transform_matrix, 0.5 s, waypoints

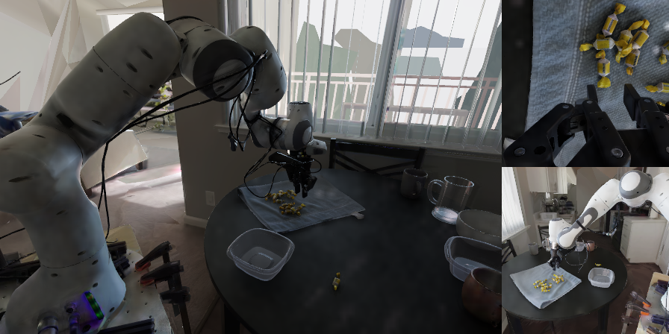R 709 99 86, 14 0 -99, -4 100 0, 34. Camera 62 -544 570, 50 77 -39, 84 -54 1
matrix: -0.989 -0.042 0.139 0.709 -0.042 0.999 0.002 0.099 -0.139 -0.003 -0.990 0.086; gripper: 0.034

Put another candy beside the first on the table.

matrix: -0.988 -0.047 0.149 0.718 -0.046 0.999 0.013 0.102 -0.149 0.005 -0.989 0.027
